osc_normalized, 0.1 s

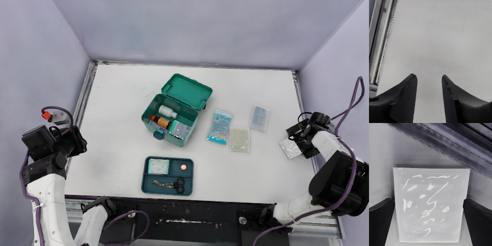R 332 -503 20, 20 -43 -88, -89 -45 2, 87. L 243 424 175, 66 20 -72, 28 -96 0, 34. Camera 49 10 866, 39 2 -92, 5 -100 0

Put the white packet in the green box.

[0.002, 0.001, 0.003, 0.000, 0.000, 0.000, -0.76, 0.000, 0.000, 0.000, 0.000, 0.000, 0.000, 0.27]
